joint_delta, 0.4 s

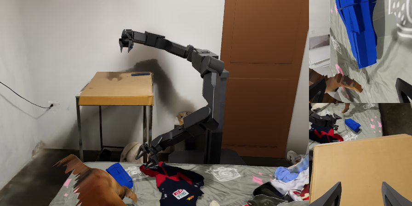R joints -107 44 92 -62 -118 57 68, 527 -203 265, 16 73 -66, 98 -21 1, 49. L joints 23 -51 -62 74 -9 9 -39, 457 444 -266, 75 36 -56, -52 -20 -83, 90. Camera 530 1783 585, -10 -93 -34, -99 11 0

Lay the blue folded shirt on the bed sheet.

R500500500500500500500501 L496484503544505498494501
